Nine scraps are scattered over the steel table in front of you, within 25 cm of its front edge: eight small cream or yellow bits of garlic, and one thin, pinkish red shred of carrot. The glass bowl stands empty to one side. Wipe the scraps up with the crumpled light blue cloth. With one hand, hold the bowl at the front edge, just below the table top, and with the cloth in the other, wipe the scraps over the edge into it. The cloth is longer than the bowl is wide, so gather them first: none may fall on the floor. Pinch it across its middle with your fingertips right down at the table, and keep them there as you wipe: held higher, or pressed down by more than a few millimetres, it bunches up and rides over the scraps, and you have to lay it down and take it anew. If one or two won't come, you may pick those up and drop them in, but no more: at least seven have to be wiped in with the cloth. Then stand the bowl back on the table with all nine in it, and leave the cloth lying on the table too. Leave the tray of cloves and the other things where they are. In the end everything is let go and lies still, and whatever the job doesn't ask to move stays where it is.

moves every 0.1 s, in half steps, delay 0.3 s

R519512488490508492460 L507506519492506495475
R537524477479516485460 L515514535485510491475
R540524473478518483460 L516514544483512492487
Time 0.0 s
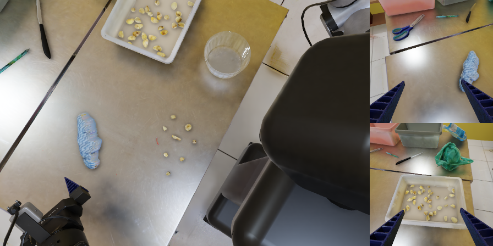C579 R503652372423559524530500595104e599652344 L417681242446557562575499566103e503669171

R540524473478518483475e533456522 L516514544483514492500
R540526470478516483488e541448524 L516514544482514490500
R545532474478518480500 L515514543482512490500
R544530473478518480500 L516514544483512492500
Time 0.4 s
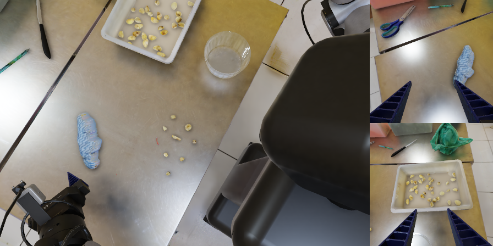C579 R510657368433570523542510590052e600650346 L420684249454566559580501561079e496667174

R541526472480518482500e523462514 L516516544483514492500
R541526472478518483500e532454513 L516516544482514490500
R545532474477518481500 L515514543482512490500
R545530474477518481500 L513514544482512490500e450464533
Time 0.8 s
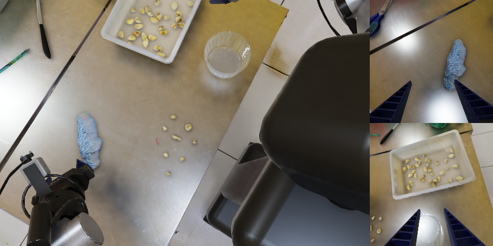C579 R520663362446582519556519581045e605643349 L424687258465577554585502553079e485664181

R545528474477518481500e525464506 L515514543482512490500e450460533
R544528475477520481500e532454506 L514514541481512493500
R546532476477520481500 L516516542482514490500
R544530473477518481500 L515516540482514490500
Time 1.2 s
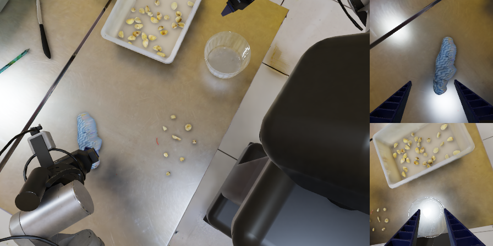C579 R529669356459591510569524568045e609637351 L427691267476586546590502544079e476658190

R544528473477518481500e523468500 L513514537482512490500e466456544
R526518484486512490500e525456503 L508508521490506495500e473462517
R524518490488512489500 L500514512493502500500
R527518483483512487500 L507524515493504497500
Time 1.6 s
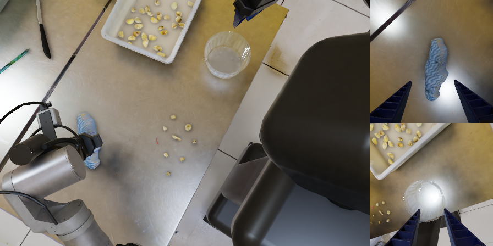C579 R538675350472596498581524553045e613631351 L431694275486592536594500535079e470652200

R527518486485512488500e516468499 L508522516496504498500
R519518488490508492500e519458500 L503512508e490486499
R515518493494504494500 L499504503e488482491
R510516494495504496500 L496500498
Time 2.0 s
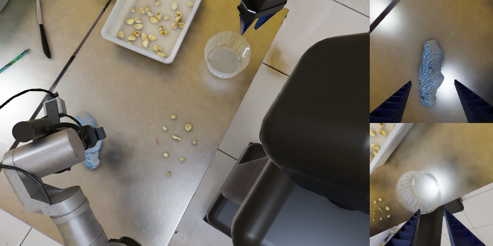C579 R543678346479597490587523544045e616626352 L432697278489594531595500532079e466648204

R507512493
R506510494496504498500e509478499
R504510495e507472500
R508510497498502497500 Le491484494
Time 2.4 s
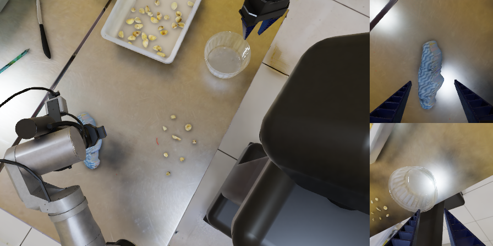C579 R546681345483598486589521540045e618621352 L432698279489595531595500532079e465646204

R509510495496502498500 Le490482492
R505506497
hold
hold
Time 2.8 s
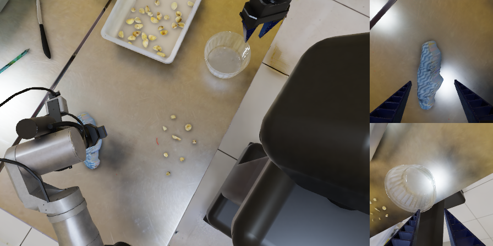C579 R547683344484597485590521538045e619619351 L432698279490595531595500532079e465645203

hold
hold
hold
hold
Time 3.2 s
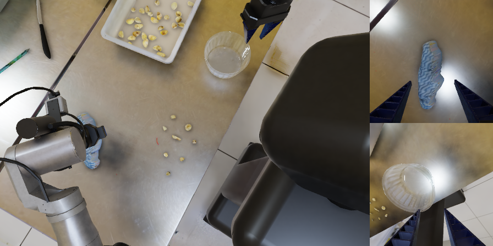C579 R547684343484597484591521537045e620619351 L432698279489595531595500532079e464644203

hold
R498504501 L500504500
R499510503 L499510498500502500500
R499512503 L498512497
R499508503 L500512496
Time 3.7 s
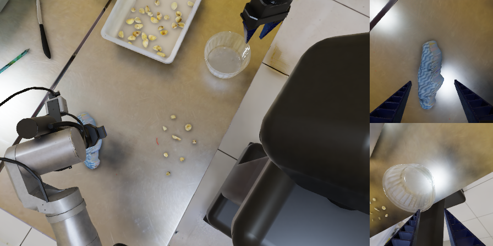C579 R547684343484597484591521537045e620619351 L432698279489595531595500532079e464644202

R498508504 L501510497
R498510504 L498512497499502498500
R498510504 L498514497e497494495
R499508503 L501512497e496494493
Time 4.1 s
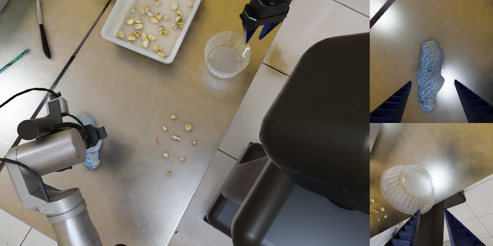C579 R547686344484597484591521537045e620620351 L432700279490594531595500531079e464644202

R499508503 L498510497498502501500
R499510503 L498510497
R499510503 L498512497
R497508502 L498510497
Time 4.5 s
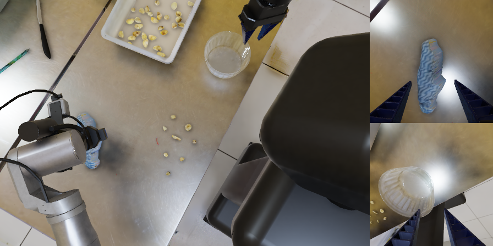C579 R547687344484597484591521537045e619620351 L432702278491595531595500530079e464644201

R497508502 L500512496500502500500
R498510504 L499512498
R498510504 L501514497
R499508503 L499510498
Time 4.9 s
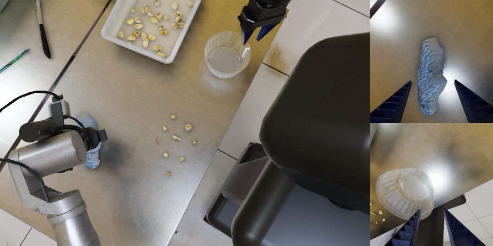C579 R546689345484597484591521537045e619621351 L431704278491595531596500529079e464644201

R498508501 L501512497
R498510501 L499512498
R498510501 L501514497
R498508501 L499512498
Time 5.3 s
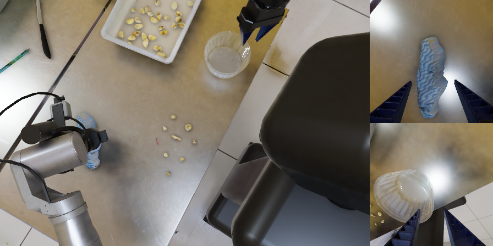C579 R546691345484597484591521537045e619622351 L431705278491594531596500529079e465645201

R497508499 L501512497
R497510499 L502510499
R497510499 L500512500
R497508499 L499510498
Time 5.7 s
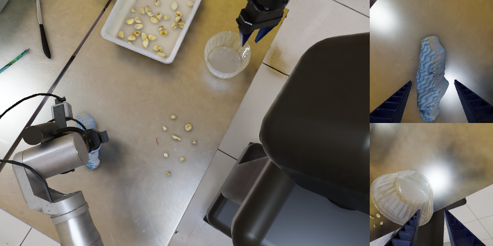C579 R546693345484597484591521537045e619623351 L431707278491594531596500529079e465646201

R497508499 L501508497
R497510499 L499506498
R497510499 L499508498
R499508498 L499506498
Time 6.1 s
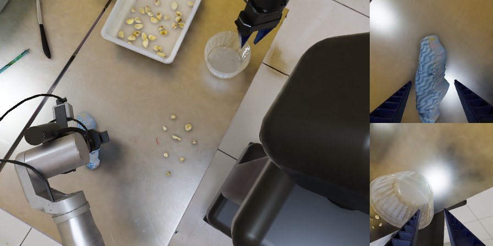C579 R546695345484597484591521537045e618624351 L431709278491594531596500529079e465646201

R499508498 L502506499
R499510498 L502508499
R499510498 L501508497
R497508499 L499506498
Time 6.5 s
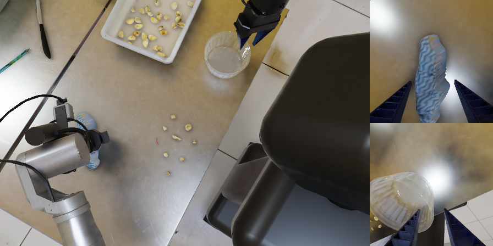C579 R545697345484597484591521537045e618625351 L431710278491594531596500529079e465647201

R498504501 L499508498
L500510500
L501512497
L501512497
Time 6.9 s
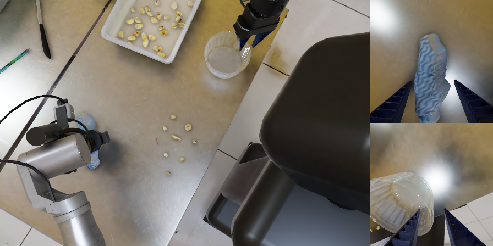C579 R545698344484597484591521537045e618626351 L431711278491594531596500529079e466647201

R500500500 L500500500
L500500500500500500500
hold
hold
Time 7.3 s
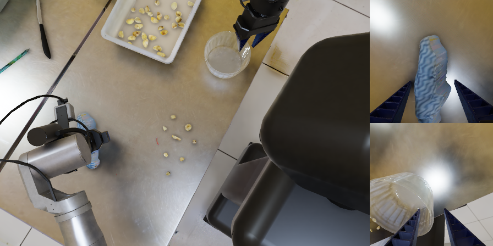C579 R545698344484597484591521537045e618626351 L431711279490594532596500529079e466647201

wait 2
L500496496500500500495
L502490492497500499495
L501492494497500499495
L499494503500500500495
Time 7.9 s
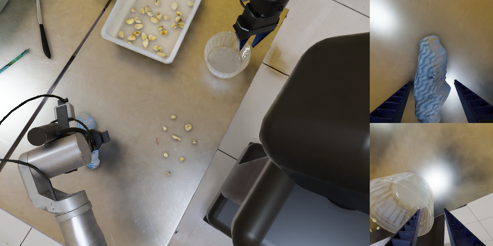C579 R545698344484597484590521537045e618626351 L431711279491594532596500528077e466647201

L501498502500500500495
L501498502500500500495
L500500500500500500495
L500500500500500500495
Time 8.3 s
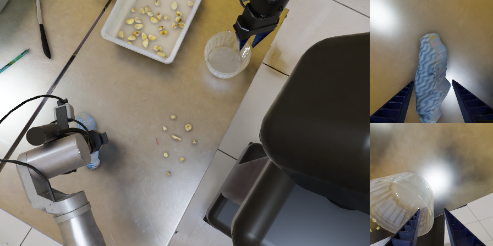C579 R545698344484597484590521537045e618626351 L431710278491595531596500528070e466647201

L501500502500500500495
L501500502500500500495
L500500500500500500495
L500500500500500500495
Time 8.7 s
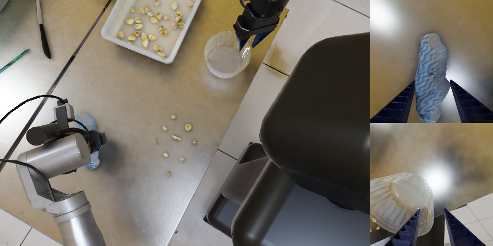C579 R545698344484597484591521537045e618626351 L431710278491595531596500529063e466647201

L500500500500500500495
L500500500500500500495
L500500500500500500495
L500500500500500500495
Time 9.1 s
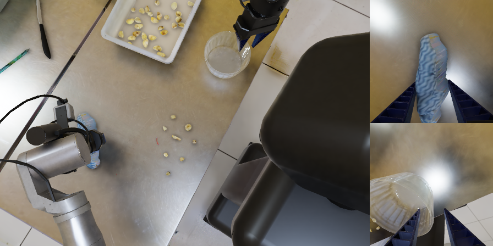C579 R545698344484597484591521537045e618626351 L431710278491595531596500529055e466647201

L500500500500500500495
L500500500500500500495
L500500500500500500495
L500500500500500500495
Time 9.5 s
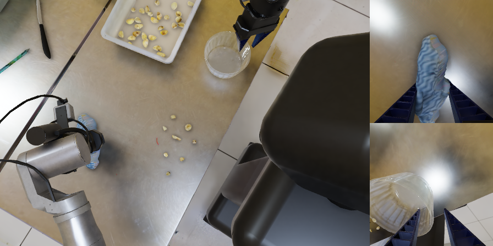C579 R545698344484597484591521537045e618626351 L431710278491595531596500529049e466647201

L500500500500500500495
L500500500500500500495
L500500500500500500508
R498502501500500500460 L524500483500484500500
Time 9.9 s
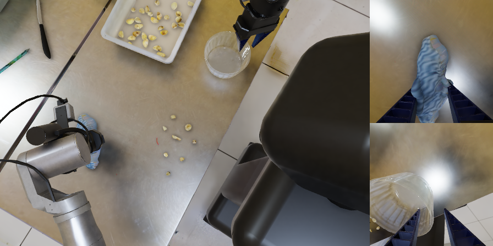C579 R545698344484597484591521537045e618626351 L431710278491595531596500529046e466647201

R498502501499500498460 L549500465500468500500
R498502501500500500470 L535502473500482500500
R499500498500500500490 L535500476500482500500
L547500462500468500500
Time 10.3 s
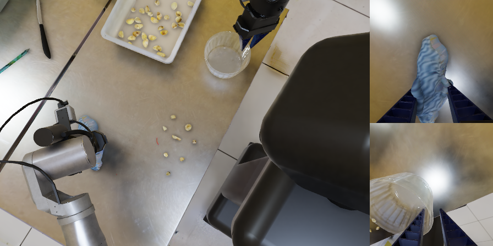C579 R545699344484597484591521537020e618626351 L434710275488595530593500538045e467648198

L536500475500482500500
L534500474500482500500
L545500463500468500500
L535500476500480500500
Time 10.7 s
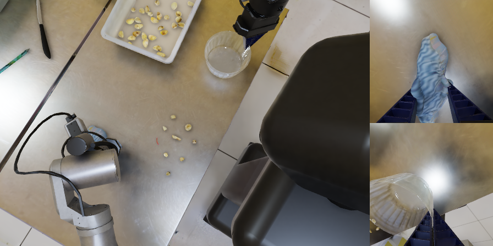C579 R545699344484597484591521537005e618626351 L443710269483595527585500553046e470652191

R498490501 L536500475500480500500
R498478501 L548500463500468500500e508500471
R497482502 L537500477500482500500e495488477
R497482502 L534500474498484501500
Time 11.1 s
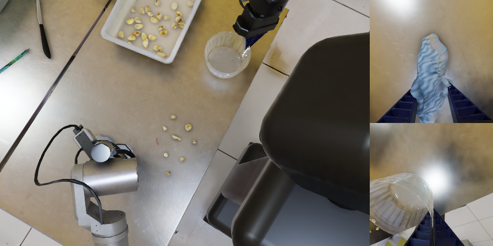C579 R545699344485597484591520537005e617626351 L450710264478595523573500568046e473655187

R498474501 L549500465500470500500
R499482503 L537502477502482499500
R499494503 L537500477502480499500e494490487
L548500463500466500500e494490487
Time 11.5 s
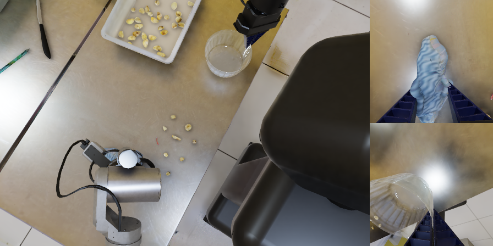C579 R545695344485597483591520537005e617624351 L458710257473595518558501581046e475655183

L535500476498484501500
L532500480500486500500
L535500473500476500500e499498498
L539502476500480500500e484482501
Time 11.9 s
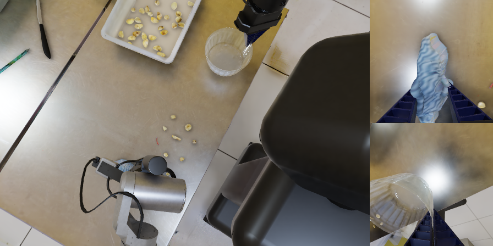C579 R545694344485597484591521537005e617623351 L467710251471595514542500591046e476655181

L519500486498492501500
L518500487497494499500
L519500486500488500500e482480504
L518500487500490500500
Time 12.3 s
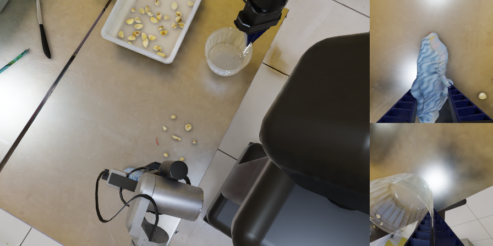C579 R545693344484597484591521537005e617623352 L473710247469594510529500596046e475654181

L514500489500494500500
L513500490500494500500e483482506
L509500492500494500500e479476508
L509500495498496501500
